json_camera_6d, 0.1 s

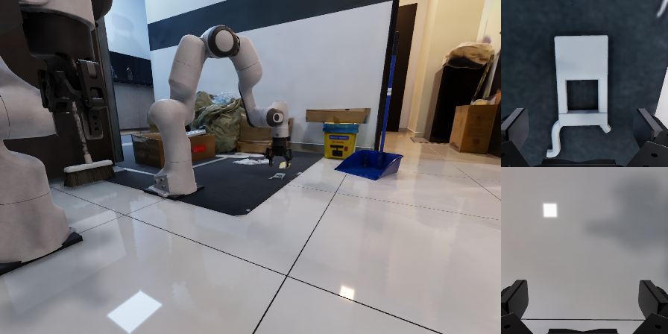R -271 -53 350, 1 97 24, -87 -11 48, 85. L 154 -7 1204, 0 98 22, 93 8 -37, 78. Camera 347, 0 -97 -24
{"right": {"position": [-0.271, -0.053, 0.350], "rotation": [-0.495, 0.208, -0.844, -0.869, -0.112, 0.482], "gripper": 0.085}, "left": {"position": [0.154, -0.007, 1.204], "rotation": [0.378, -0.202, 0.903, 0.926, 0.079, -0.370], "gripper": 0.078}}

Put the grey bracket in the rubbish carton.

{"right": {"position": [-0.271, -0.053, 0.350], "rotation": [-0.495, 0.208, -0.844, -0.869, -0.112, 0.482], "gripper": 0.085}, "left": {"position": [0.164, 0.004, 1.218], "rotation": [0.354, -0.220, 0.909, 0.935, 0.082, -0.345], "gripper": 0.078}}
